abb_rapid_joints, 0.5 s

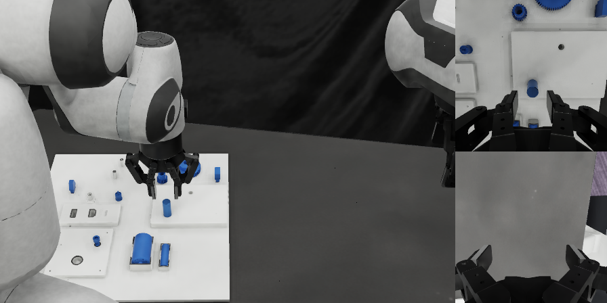R joints 0 -41 0 -152 -1 112 46, 335 -253 315, 2 -2 -100, -100 1 -2, 85. L joints -13 6 6 -146 -1 151 -58, 453 194 90, -1 0 -100, 11 -99 -1, 34. Camera -340 -7 908, 74 8 -67, 10 -99 0
T_ROB_R: MoveAbsJ [-0.3,-41.1,0.2,-152.3,-0.8,112.4,45.5], vmax, fine, tool0;
T_ROB_R: g_MoveTo 85.0;
T_ROB_L: MoveAbsJ [-13.4,5.7,5.9,-145.6,-0.9,151.0,-57.8], vmax, fine, tool0;
T_ROB_L: g_MoveTo 34.5;

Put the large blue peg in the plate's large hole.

T_ROB_L: MoveAbsJ [-13.4,7.8,5.7,-145.7,-1.4,153.3,-57.5], vmax, fine, tool0;
